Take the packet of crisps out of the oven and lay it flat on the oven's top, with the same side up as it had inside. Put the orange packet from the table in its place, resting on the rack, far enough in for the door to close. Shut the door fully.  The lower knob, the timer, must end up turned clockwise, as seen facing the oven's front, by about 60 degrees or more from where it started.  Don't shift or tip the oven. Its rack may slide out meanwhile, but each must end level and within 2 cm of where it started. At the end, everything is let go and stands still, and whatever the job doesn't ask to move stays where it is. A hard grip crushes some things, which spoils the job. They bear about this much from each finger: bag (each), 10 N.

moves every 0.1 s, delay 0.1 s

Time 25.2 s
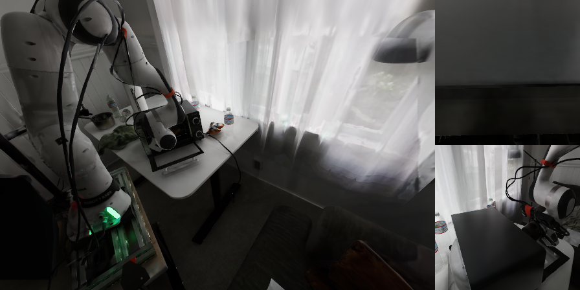C539 R403635464453532582587503549000e415499380

R509515493487501490500
R512512486487501490500
R514511479488501491500
R515511473491501494500
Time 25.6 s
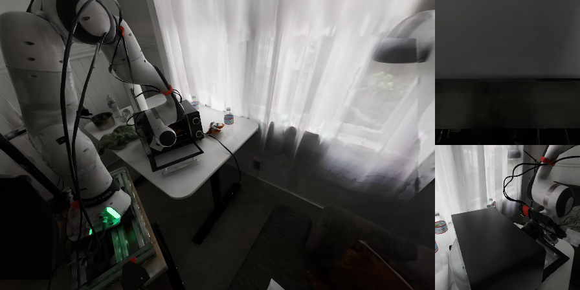C539 R405637463456542579587501549000e413498379

R513510470494501496500
R511509471496500498500
R508508477497500498500
R507507479
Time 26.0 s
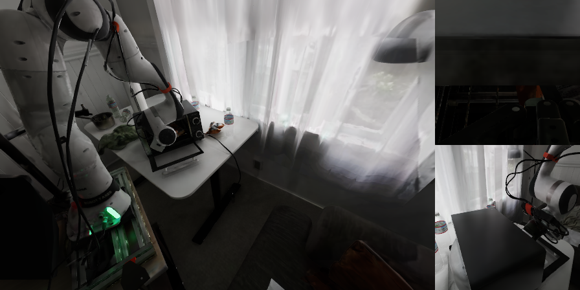C539 R409638458457546578588500548000e412496376

R505506481
R505506481
R505505481
R505505481
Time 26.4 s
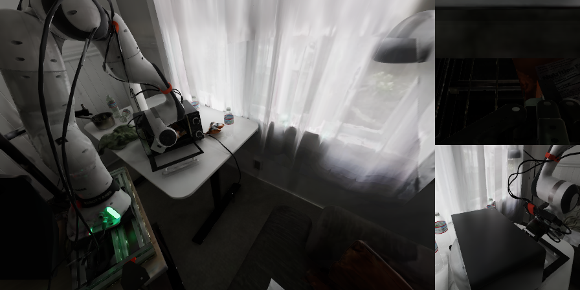C539 R410638455457547578588500548000e413496375

R505504482
R503504485
R502502488
R500501492
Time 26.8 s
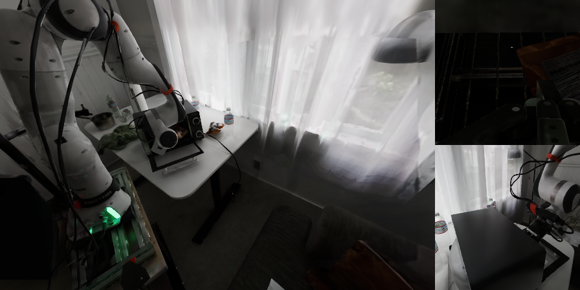C539 R411639452458548577588501547000e413496374

R500500494
R500500495
R500500495
R499499495
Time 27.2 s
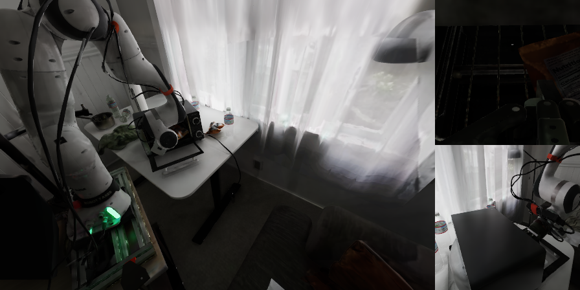C539 R412639452458548577588501548000e413496374

R499499497
R498498499
R498498501
R498498501
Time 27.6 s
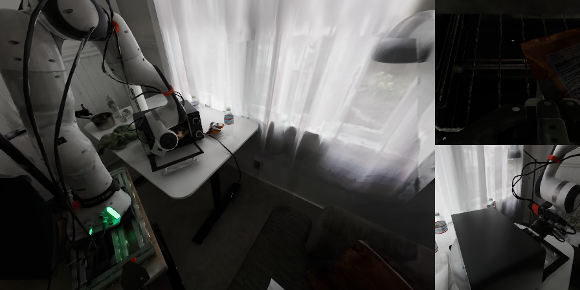C539 R412640451458548577588500548000e413496374

R498498501
hold
hold
hold
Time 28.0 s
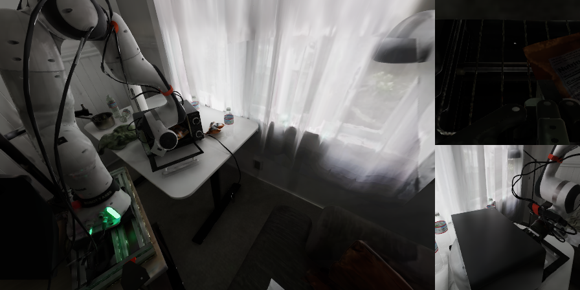C539 R411639451457547577587500549000e413495374

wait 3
R501492502
R500484503
R510486514
R519492523
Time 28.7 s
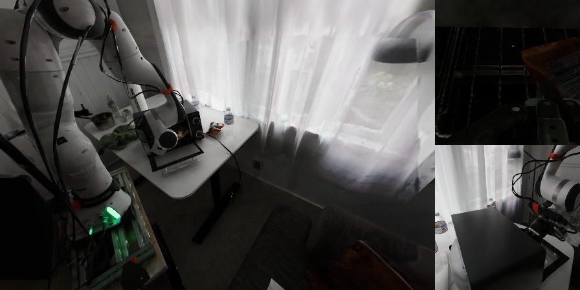C539 R412637452458547578588498548000e412495373

R518498521
R515510516
R510521509497500501500
R506523505496500502500
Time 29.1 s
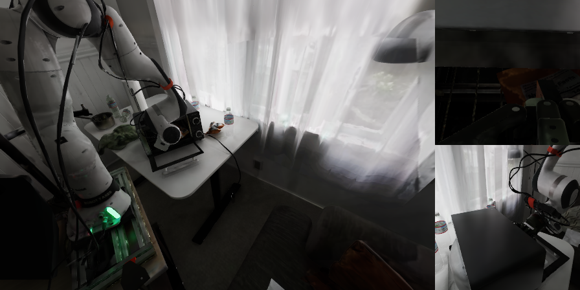C539 R415634456458545579588498548000e412495373

R505521504496500501500
R509517496
R514514489
R513512489
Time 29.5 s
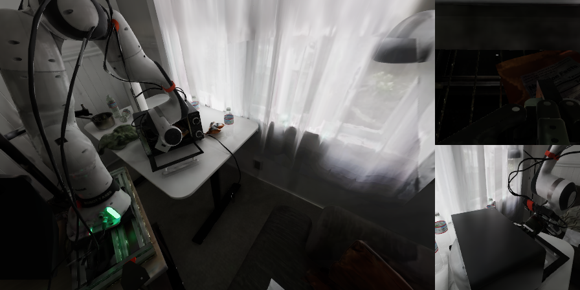C539 R416637455458546578587499548000e414496374

R511511492
R505497497505500504500
R501483500511500508500
R502481498512500508500
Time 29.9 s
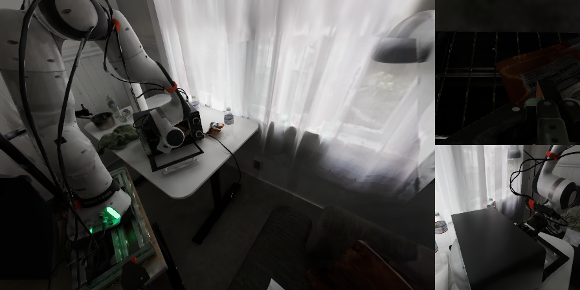C539 R417635454456542579587499548000e415496373

R505485495510501506500
R514491483504501506500
R521494473499501508500
R524496471497501509500
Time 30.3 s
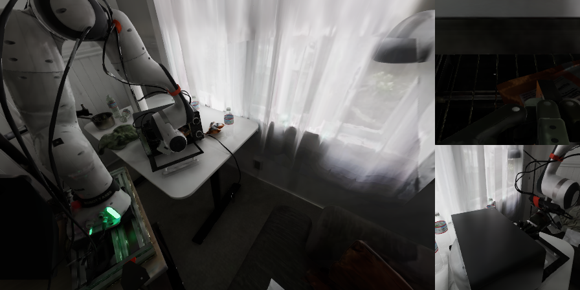C539 R420630451454534582587502548000e417496371

R529496474493502514500
R530496479489502518500
R530496484488502520500
R530497489488502519500
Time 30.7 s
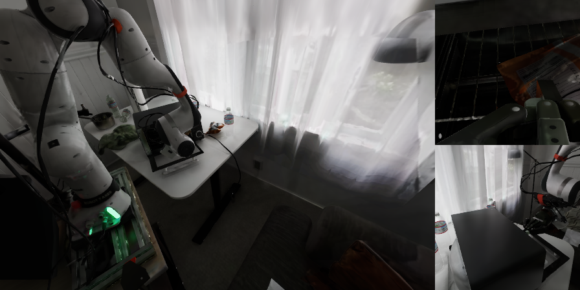C539 R427629442451533580587518546000e420496368

R527499492490502517500
R519501496492501512500
R516504497493501510500
R514506497494500510500
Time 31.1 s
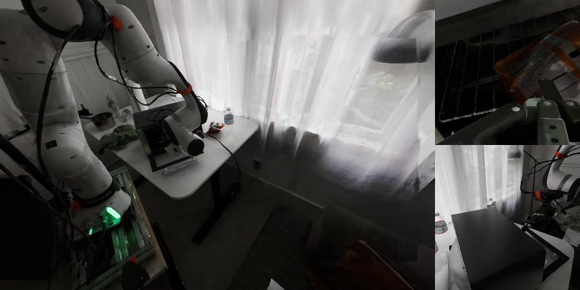C539 R433627439448534578585532542000e421496366

R515506497494500510500
R516506497495500509500
R517507497495501509500
R516507497495501509500
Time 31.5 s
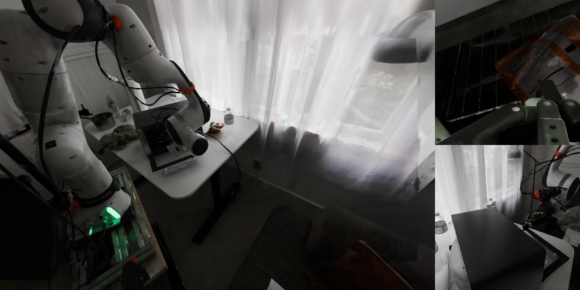C539 R435626438446533577582541540000e423497366

R515507497495500508500
R513507499496500506500
R511507500497500504500
R508507501498500503500
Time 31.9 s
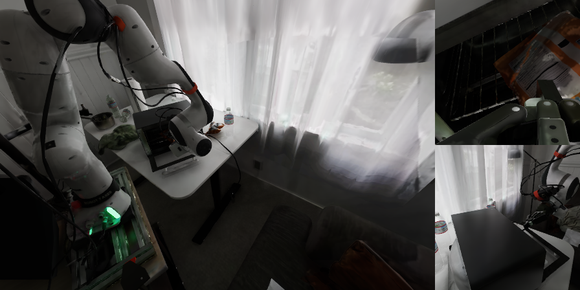C539 R437626437445533577581545539000e424497366

R507507501498500503500
R507507501498500503500
R507507501499499503500
R506506501
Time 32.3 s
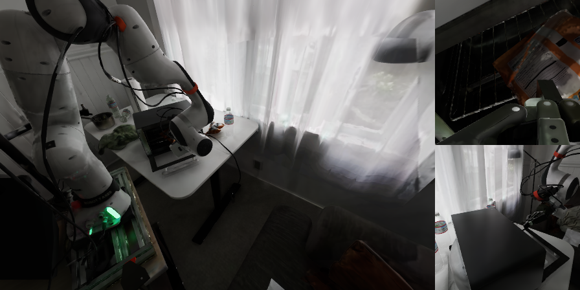C539 R438627437444533576580546538000e425498366

R505505502
R502504502
R500502502
R498499502
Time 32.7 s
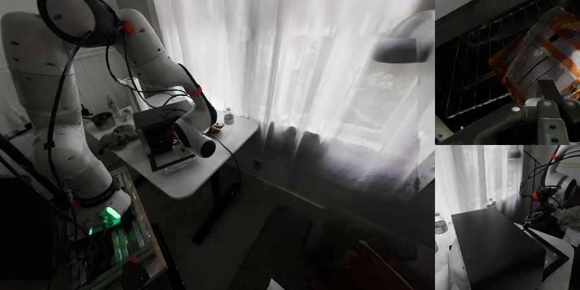C539 R439629437443532576579548539000e427499368

R498498501
R499497500
R500498500
R500498499
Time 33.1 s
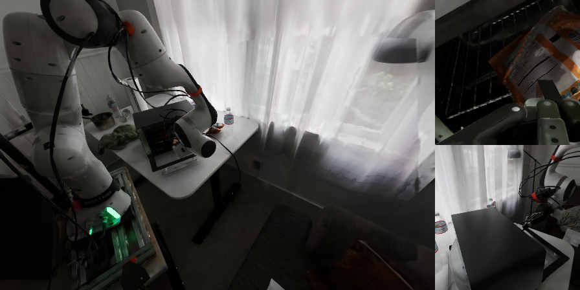C539 R439628438443532576579547539000e426499368

R500498499
R499498499
R499498500
R499498500
R490501504501500492500
R481505507503499485500
R472509511505498478500
R467511513505498475500
R464512515505498474500
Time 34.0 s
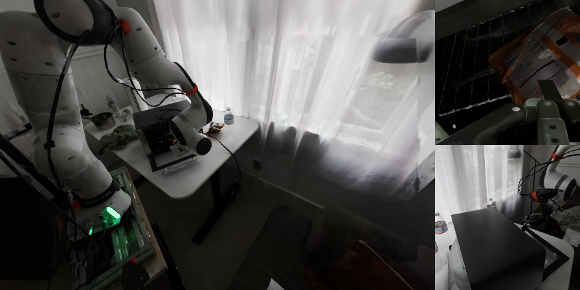C539 R432630441447538576584531544000e422497368

R464512516505498473500
R468512521505498476500
R473511524504498480500
R479510524503499484500
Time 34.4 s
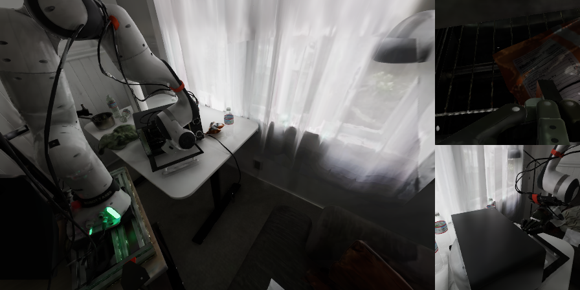C539 R423633448453544577587511548000e416495369

R484510521502500487500
R491509513501501491500
R495513507500501493500
R499516504500501494500
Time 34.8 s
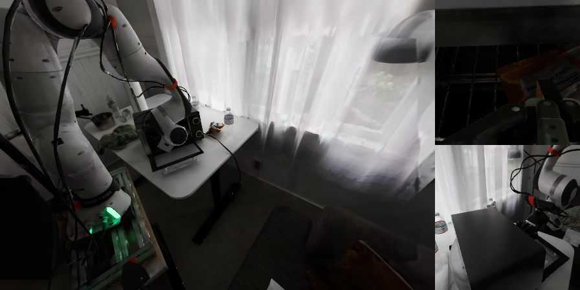C539 R419633453455545577587504549000e414495371

R500519504500501495500
R498521504499501496500
R498521504499501496500
R499519504499501497500
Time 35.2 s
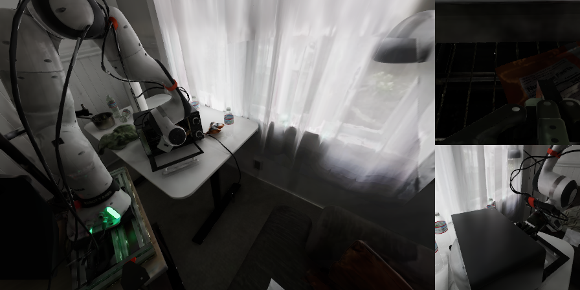C539 R418635453456545577587502549000e415495372

R500516504499501497500
R503514501499501497500
R504513498499501497500
R506512495499501497500
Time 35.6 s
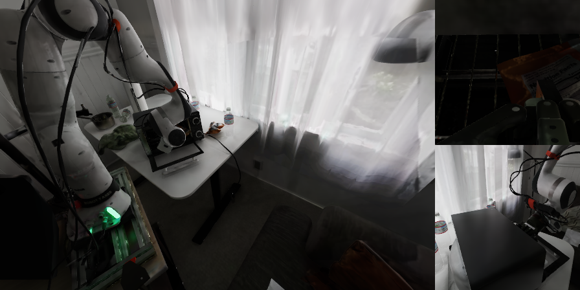C539 R418636453456546577587502548000e415496373

R506512495499501497500
R506512495499501497500
R505512495499501497500
R504512495499501497500
R503511496
R502509498
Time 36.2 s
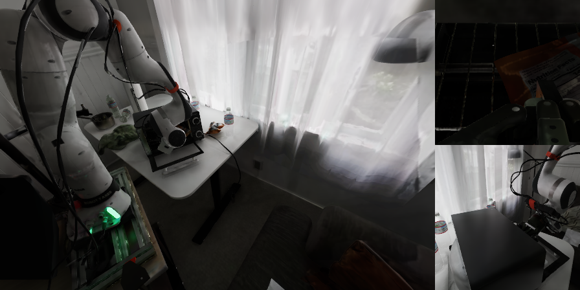C539 R420637452457546578588500548000e416496373

R501507499
R500507499
R500507498
R500507498
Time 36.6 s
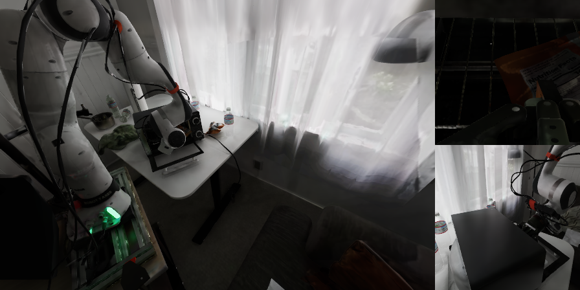C539 R420637453458546578588499548000e416496373

R500506498
R500506498
R500506498
R500506498
R500506498
R500506498
R502506495
R503507493
R503507493
R503507493
R501494494504500503500
R500481495510500507500
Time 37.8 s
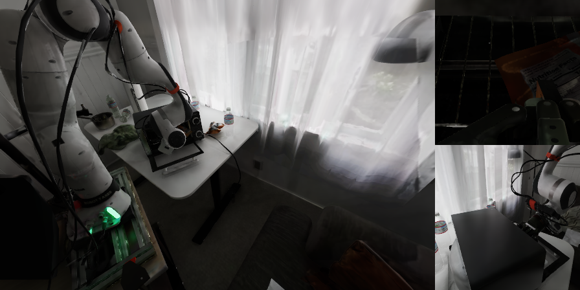C539 R420637452458545579588499547000e417497373

R500477494512499507500
R500475493512499507500
R508477483506499508500
R515479475502499511500
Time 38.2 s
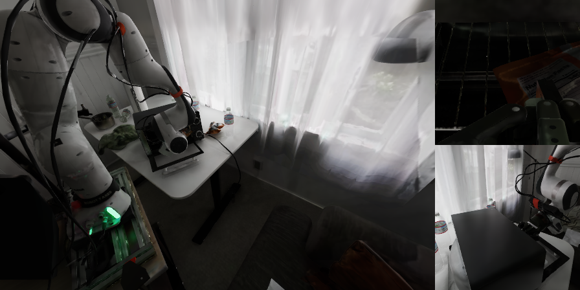C539 R422634450457537582589500546000e419497372

R517480474499499511500
R521480479495500516500
R524480486492500520500
R516481494494499516500
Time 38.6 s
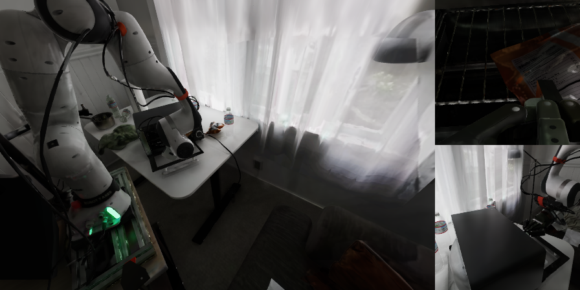C539 R429633442454536581589512545000e422497369

R516483497493499517500
R514485497493499517500
R514487496493499518500
R511489497495498514500
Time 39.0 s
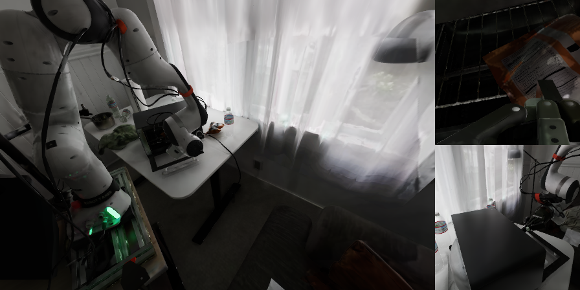C539 R435631441450536579587526542000e423497368

R509490497496498513500
R507491497496498512500
R507490497496498512500
R507490497496498511500
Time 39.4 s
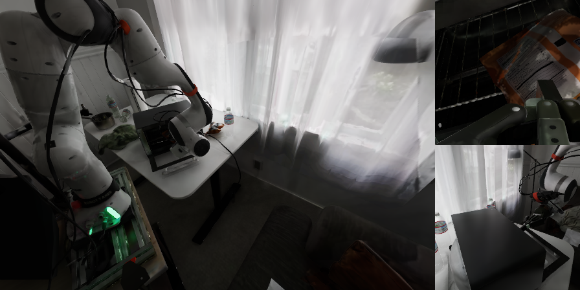C539 R439630439448536577584537540000e425499368

R507489497496498511500
R507489497497499511500
R506489498497498510500
R503490498498498508500
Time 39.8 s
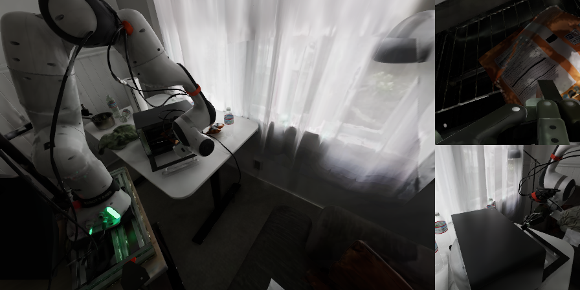C539 R441630439446535576582543538000e427499368

R501490499499498506500
R498490500500498505500
R497489500500498505500
R497489500500498505500
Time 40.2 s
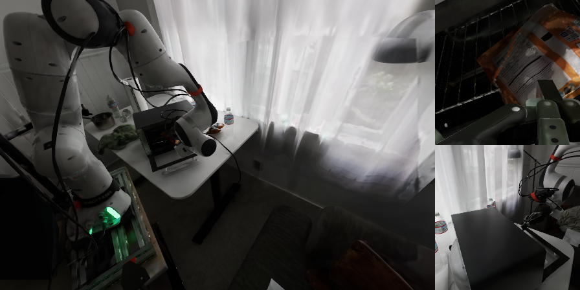C539 R442630438446535576582544538000e427500368

R498489500500498505500
R499491500500498504500
R500493500
R500496500
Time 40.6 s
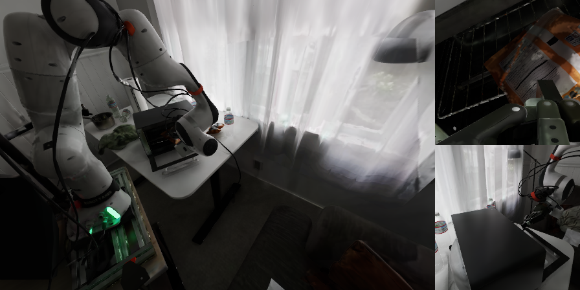C539 R442628438443533575579547539000e428500368

R499498501
R498499501
R498499501
hold
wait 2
